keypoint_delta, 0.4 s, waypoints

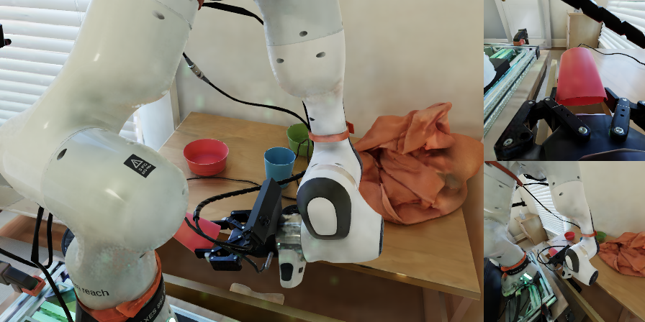R -76 603 543, -90 33 27, 29 0 96, 77. Camera 630, 0 60 80, 100 0 0

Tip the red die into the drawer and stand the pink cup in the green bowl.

R496470508521526535497526458
